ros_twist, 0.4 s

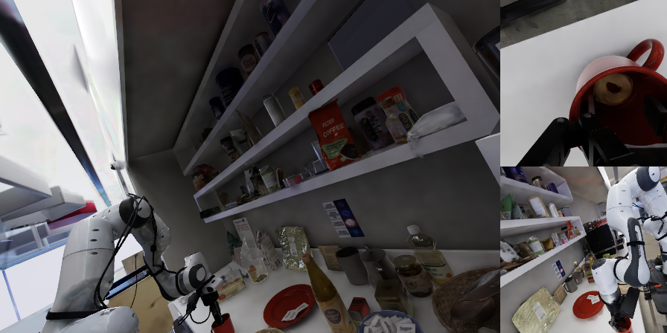R 361 378 60, 0 0 -100, 32 95 0, 50. Camera 141 -663 557, 58 81 10, 76 -49 -43

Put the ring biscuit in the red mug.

twist: {linear: {x: 0.001, y: -0.003, z: 0.079}, angular: {x: 0.00, y: -0.01, z: 0.02}}
gripper: {position: 0.044}
